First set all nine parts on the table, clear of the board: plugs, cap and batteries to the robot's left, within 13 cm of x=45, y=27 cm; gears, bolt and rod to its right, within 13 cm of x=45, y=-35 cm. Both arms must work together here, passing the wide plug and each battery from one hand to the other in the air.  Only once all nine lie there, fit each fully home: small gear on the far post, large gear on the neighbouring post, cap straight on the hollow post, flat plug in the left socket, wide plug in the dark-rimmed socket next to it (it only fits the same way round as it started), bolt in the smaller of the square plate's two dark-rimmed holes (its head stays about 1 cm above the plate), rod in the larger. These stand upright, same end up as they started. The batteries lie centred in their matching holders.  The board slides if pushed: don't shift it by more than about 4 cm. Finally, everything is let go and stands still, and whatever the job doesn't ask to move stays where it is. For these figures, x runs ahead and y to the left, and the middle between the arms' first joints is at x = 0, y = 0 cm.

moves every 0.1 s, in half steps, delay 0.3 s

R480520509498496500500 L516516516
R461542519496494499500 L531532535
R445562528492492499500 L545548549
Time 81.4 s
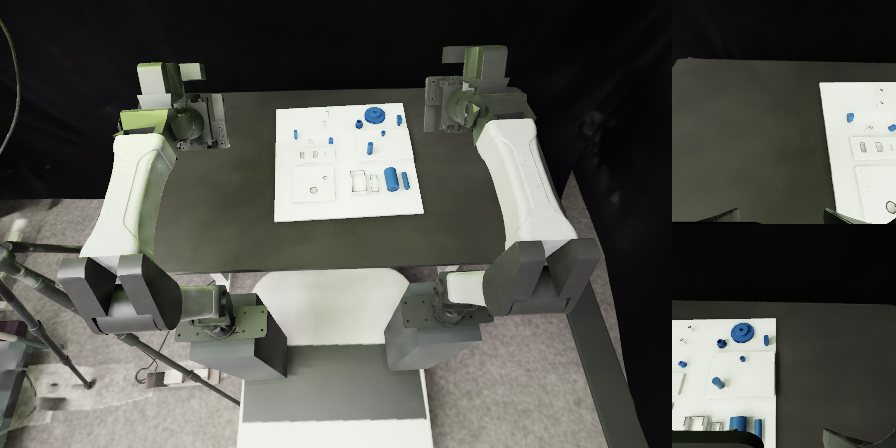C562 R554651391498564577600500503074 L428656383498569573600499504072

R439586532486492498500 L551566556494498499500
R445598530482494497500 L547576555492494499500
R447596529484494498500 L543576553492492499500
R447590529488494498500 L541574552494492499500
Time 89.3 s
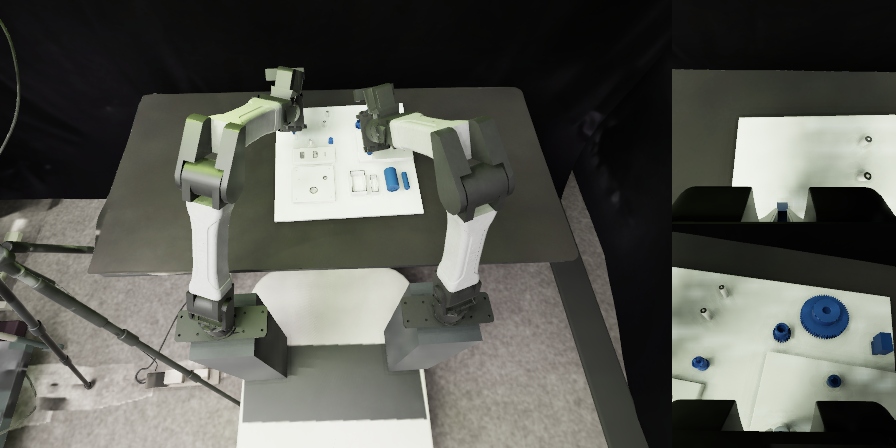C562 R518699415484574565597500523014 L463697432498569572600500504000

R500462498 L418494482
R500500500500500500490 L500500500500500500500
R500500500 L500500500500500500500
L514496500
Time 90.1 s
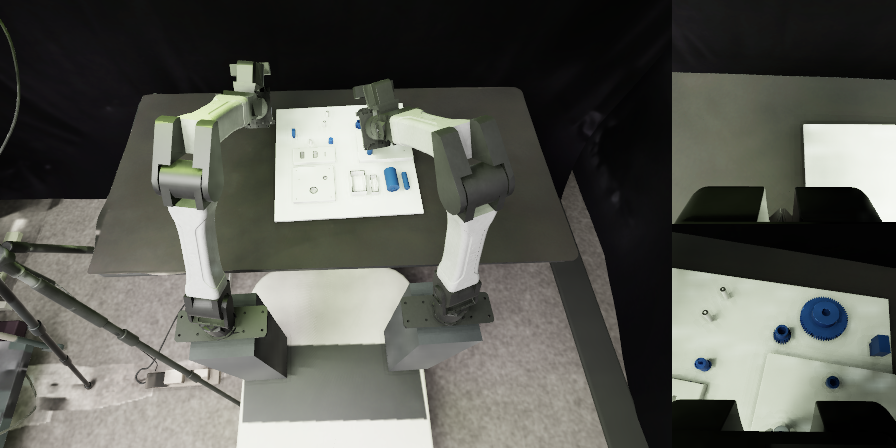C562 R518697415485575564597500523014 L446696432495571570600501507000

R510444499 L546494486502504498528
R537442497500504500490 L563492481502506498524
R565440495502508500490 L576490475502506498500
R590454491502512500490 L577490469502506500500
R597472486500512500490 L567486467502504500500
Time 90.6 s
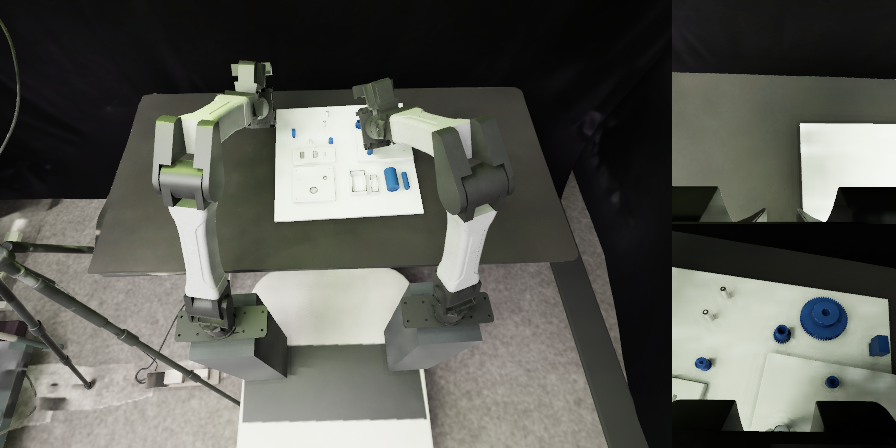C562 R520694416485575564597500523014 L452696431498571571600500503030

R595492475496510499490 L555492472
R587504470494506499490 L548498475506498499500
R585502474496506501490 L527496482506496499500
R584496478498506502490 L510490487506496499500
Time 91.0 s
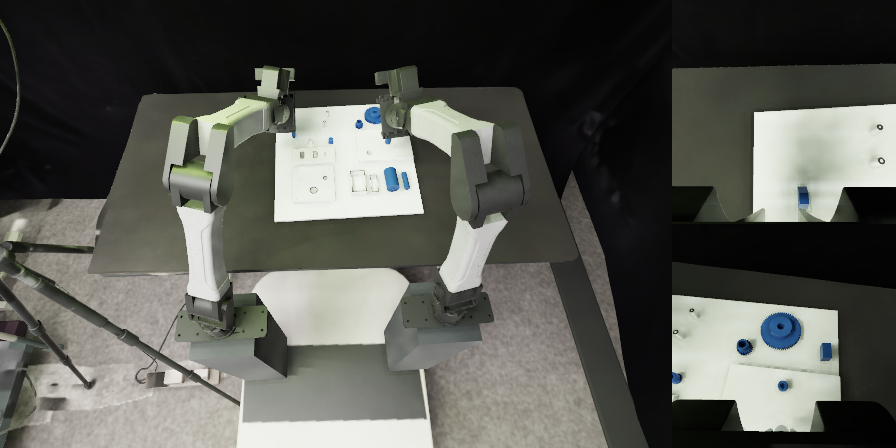C562 R534689417491573568599499515014 L463698428501571570600500498028

R581490481500506502490 L497480495506494499500
R581488483502506502490 L494476499506494501500
R579488483502506502490 L492478497504494501500
R579490483502506502490 L493478495504496501500
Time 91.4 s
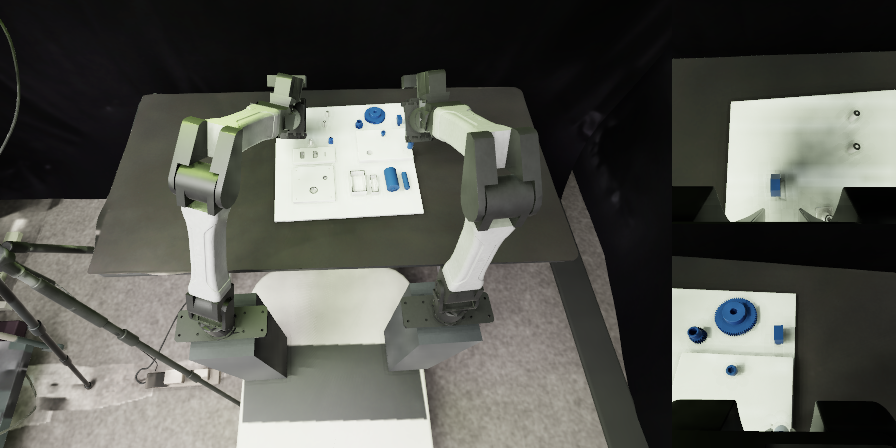C562 R551691415495575566600499508014 L467700426502571570600500497028

R579490485502506500490 L495480495
R579490485502504500490 L497486495
R579490485502504500490 L499496496
R579490485502504502490 L499508496
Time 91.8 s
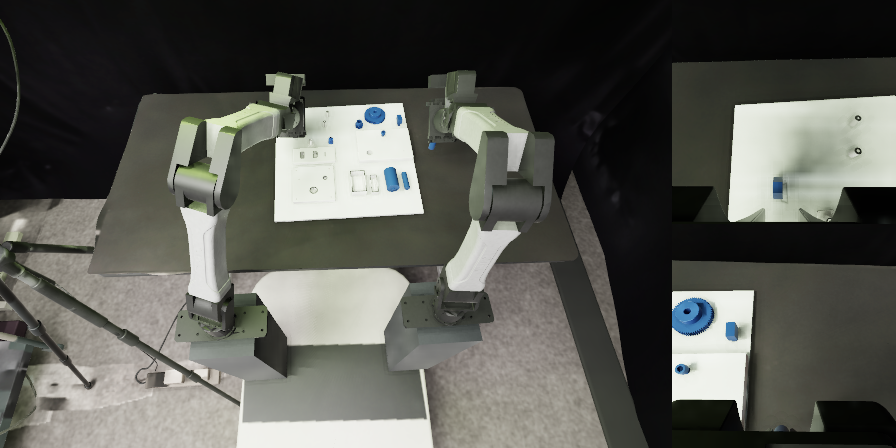C562 R564691414499575567600499502014 L466698426501570572600500499028

R550490487 L499512494
R538504491502500502490 L501510496
R527516494502500502490 L500506498
R527522496
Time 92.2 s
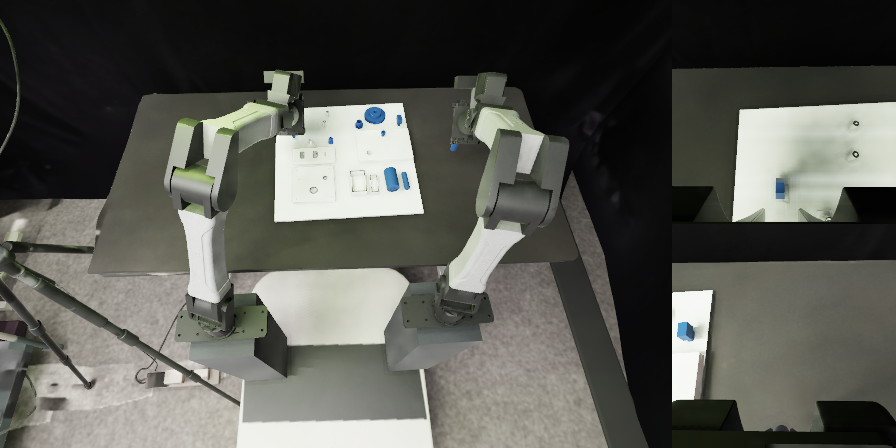C562 R578691412503574567600499497014 L466696426500569572600500500028

R523536493
R514546490
R501548490
R497542492
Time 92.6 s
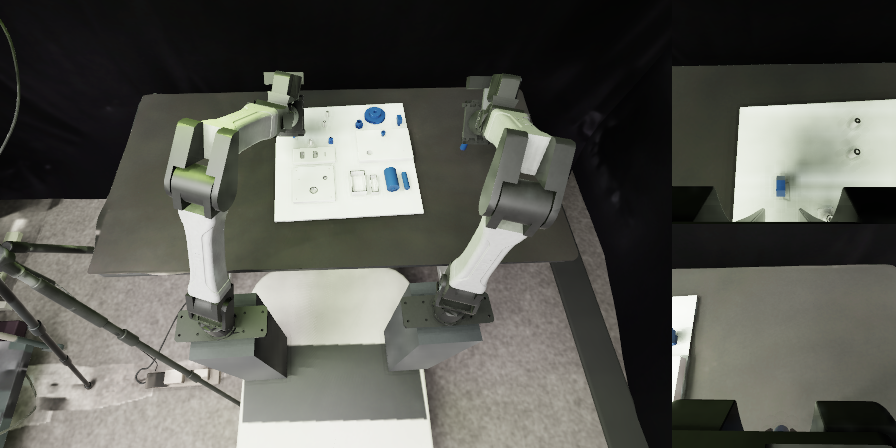C562 R583691413504572569600499496014 L466697426500569572600500500028

R499534494
R499530494
R501530492
R501532490
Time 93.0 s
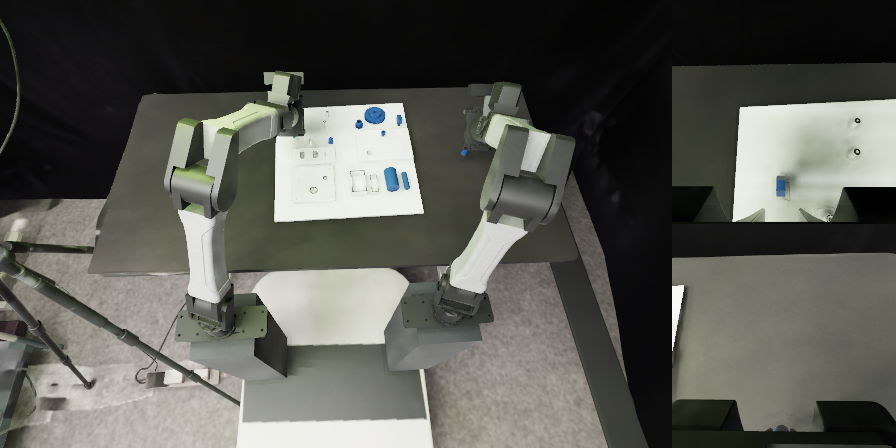C562 R583696413503573568600499497014 L466697426500569572600500500028

R502528488
R500524488
R497518490
R497516490
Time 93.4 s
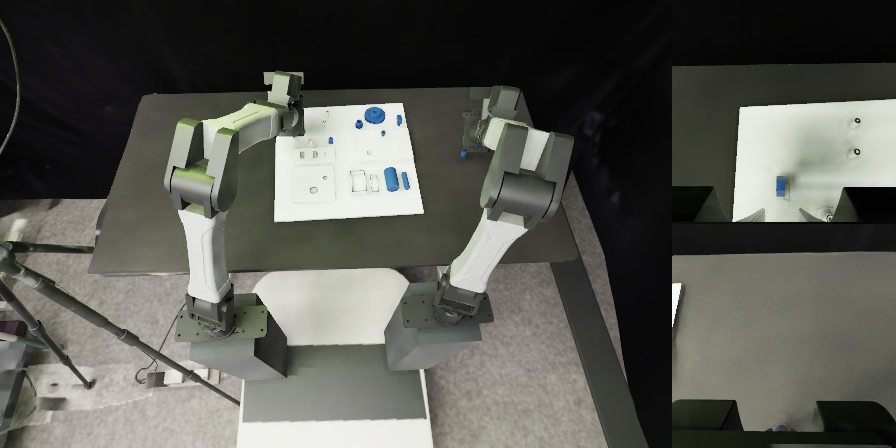C562 R584699413503572569600499497014 L466697426500569572600500500028

R498516488
R498518488
R498516488
R497512492
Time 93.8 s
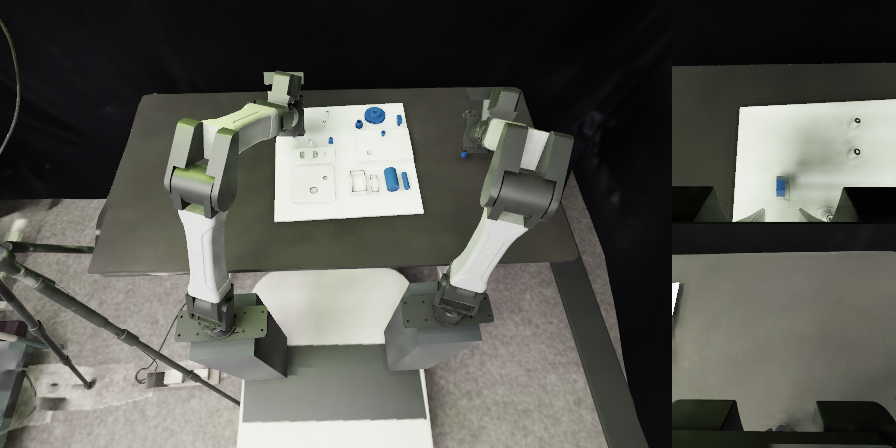C562 R584699413503572569600499497014 L466697426500569572600500500028

R499506496
hold
hold
hold
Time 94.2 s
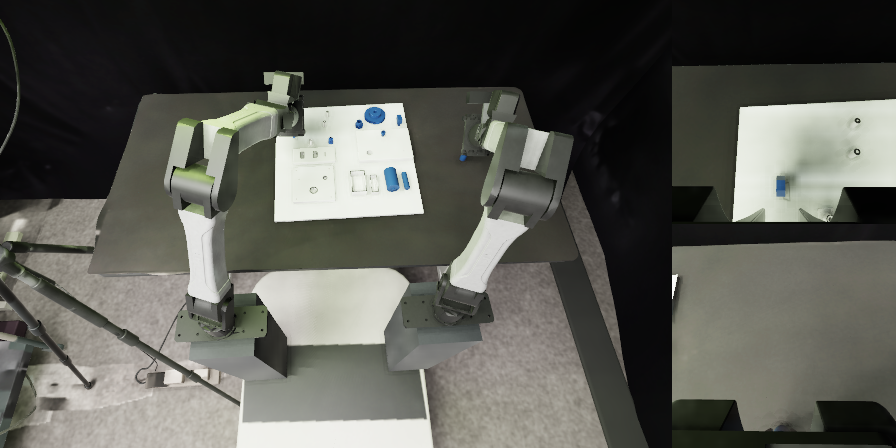C562 R583701412502573568600500497014 L466697426500569572600500500028

R500500498500500500515 L498514516
R498500498500500500515 L493526531500498500500
R498500498500500500515 L493532537
L493532533
R501470496 L492524529
R499442494 L492514529
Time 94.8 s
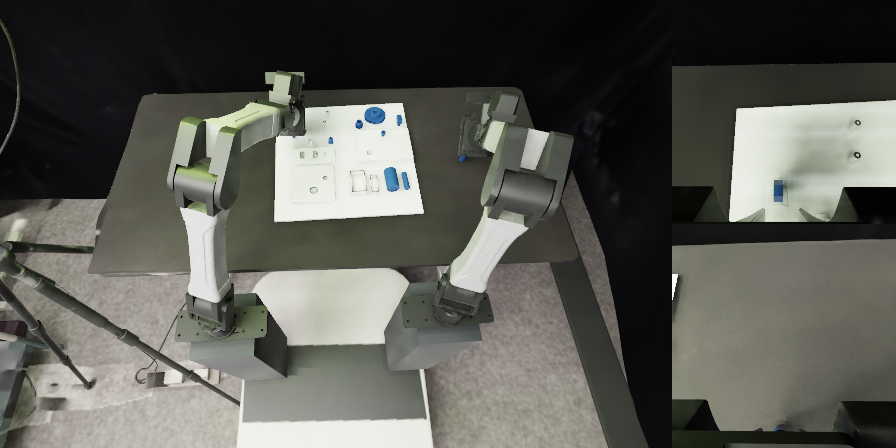C562 R583701412502574568600500497029 L467700428500570571600500499028

R499414490 L494502527508498499500
R501384492 L497494524508498499500
R476394511510498497500 L497490522508498499500
R448426521510496497500 L495488521508498499500
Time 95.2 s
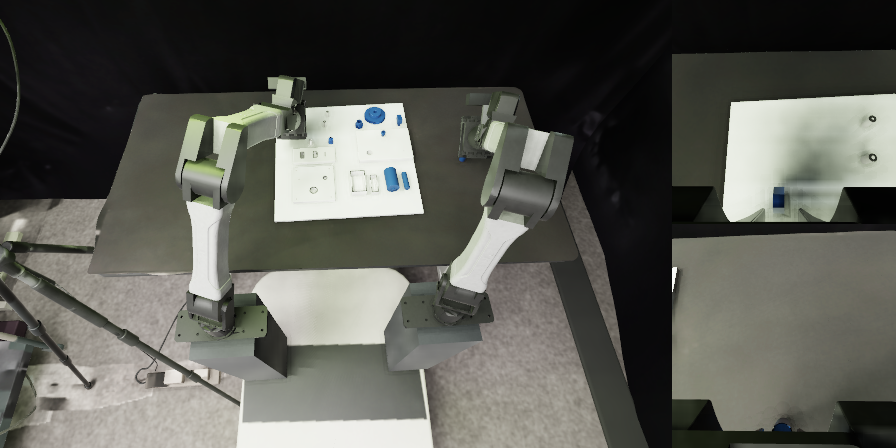C562 R583700409501576565600501497029 L466705429500572569600501500028

R424466521506494499500 L495492520506498499500
R408486523504492501500 L495494518506498499500
R411486526506494501500 L494494515
R421486529508498501500 L495496509
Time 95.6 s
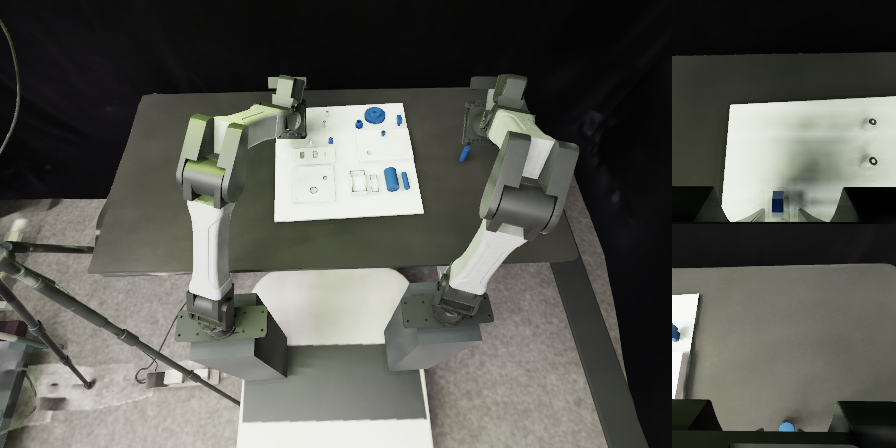C562 R578689412500573569600500500029 L466704430500571570600500500028

R424488534510500499500 L495498505
R422490537510500499500
R421492541510498499500
R421492541510498499500
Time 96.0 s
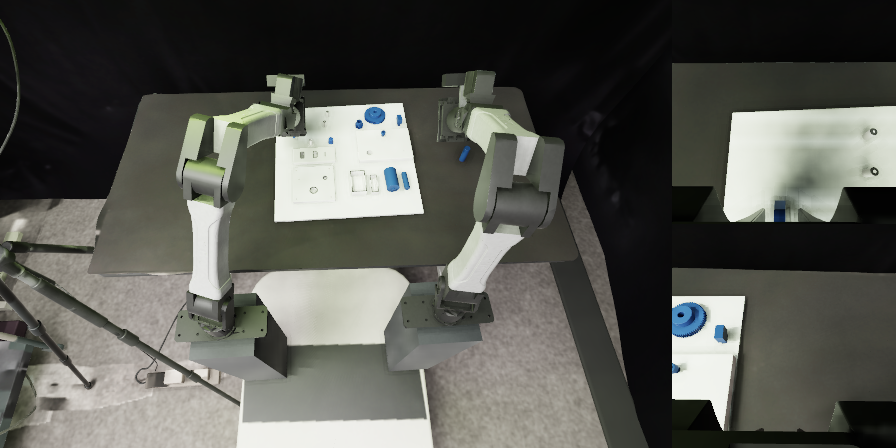C562 R563689415494572569600502507029 L466704432500570572600500501028

R422484547514500500500
R422474551516500500500
R419470555518500501500
R417470555518500501500
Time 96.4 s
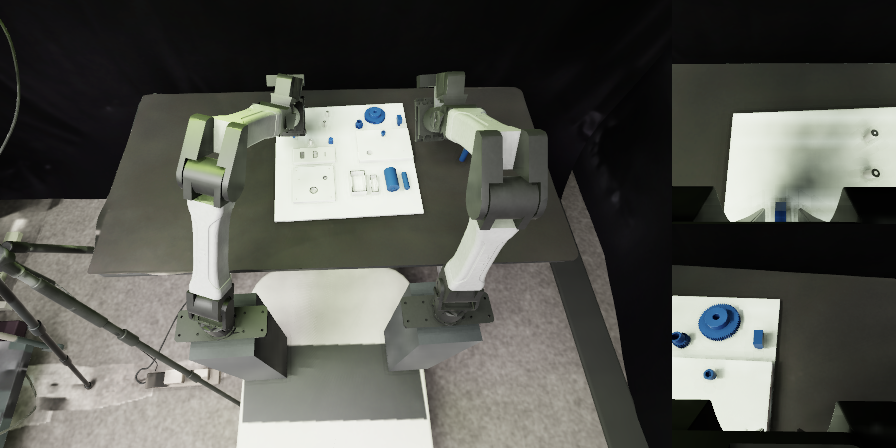C562 R550692417490572569599502512029 L466704432500570572600500501028

R418474553518498501500
R416476551516498502500
R418478551516498502500
R416476551516500502500
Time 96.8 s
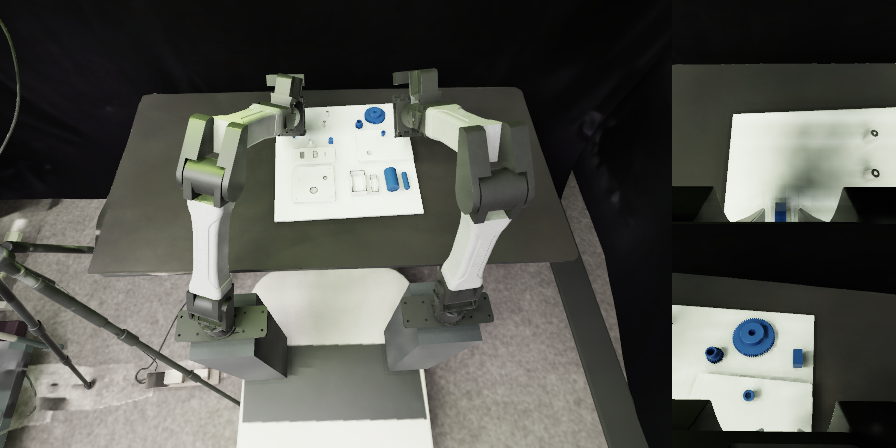C562 R536692423487569572599501517029 L466704432500569572600500501028

R442474540514502502500
R446478537514502502500
R452480536514502502500
R450484537514500502500
